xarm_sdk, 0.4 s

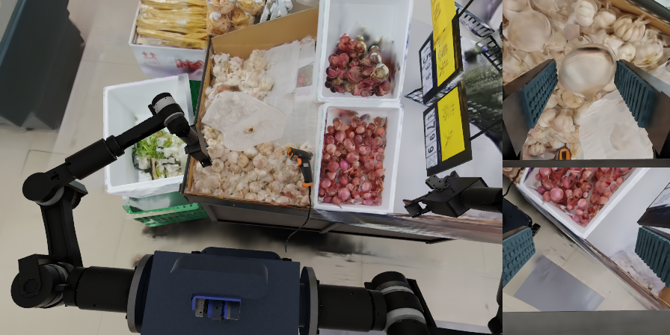R 300 -498 453, 29 -1 -96, 61 -77 20, 84. L 475 140 167, 15 -9 -98, 93 34 11, 54. Camera 54 -45 1295, 32 1 -95, 7 -100 1
right.set_servo_cartesian([299.8, -497.7, 453.5, 168.5, -12.3, 41.0])
right.set_gripper_position(850)
left.set_servo_cartesian([475.2, 140.1, 167.2, 173.6, 8.0, 109.1])
left.set_gripper_position(540)

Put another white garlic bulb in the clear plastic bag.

left.set_servo_cartesian([493.1, 127.4, 189.2, 172.8, 11.7, 112.5])
left.set_gripper_position(494)
